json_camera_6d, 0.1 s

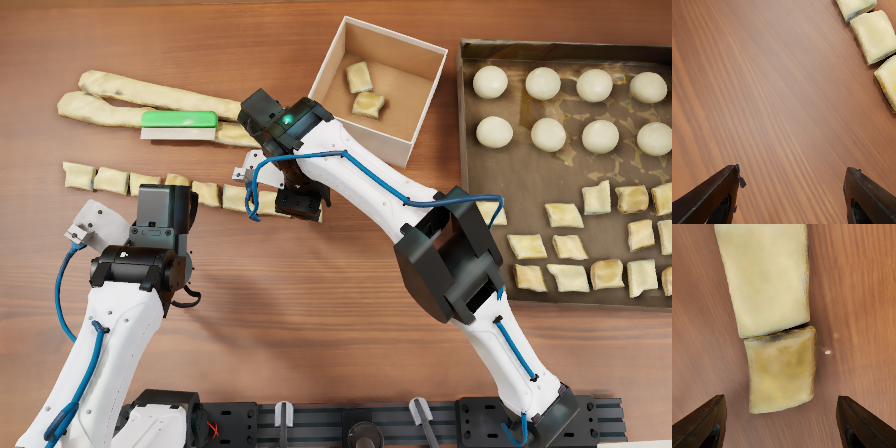R -48 -42 925, -1 30 95, 23 -93 29, 56. L -300 43 823, -56 -5 83, 50 -82 29, 52. Camera 919, -1 -29 -96
{"right": {"position": [-0.048, -0.042, 0.925], "rotation": [-0.973, -0.223, 0.060, 0.231, -0.928, 0.291], "gripper": 0.056}, "left": {"position": [-0.300, 0.043, 0.823], "rotation": [-0.666, -0.573, -0.479, 0.498, -0.818, 0.286], "gripper": 0.052}}

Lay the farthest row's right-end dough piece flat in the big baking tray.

{"right": {"position": [-0.050, -0.042, 0.928], "rotation": [-0.973, -0.221, 0.074, 0.233, -0.932, 0.278], "gripper": 0.057}, "left": {"position": [-0.302, 0.041, 0.819], "rotation": [-0.661, -0.572, -0.486, 0.511, -0.817, 0.267], "gripper": 0.053}}
